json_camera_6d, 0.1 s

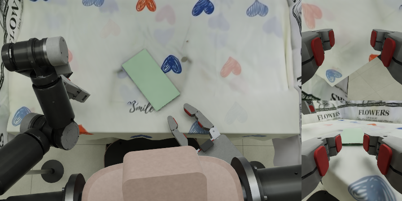R 94 44 1141, -59 -74 31, 80 -59 13, 55. L -259 -46 1105, 8 11 99, 74 66 -13, 90. Camera 1173, 0 -19 -98
{"right": {"position": [0.094, 0.044, 1.141], "rotation": [-0.087, -0.328, -0.941, 0.800, -0.586, 0.131], "gripper": 0.055}, "left": {"position": [-0.259, -0.046, 1.105], "rotation": [0.667, -0.745, 0.030, 0.741, 0.659, -0.127], "gripper": 0.090}}

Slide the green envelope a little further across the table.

{"done": true}
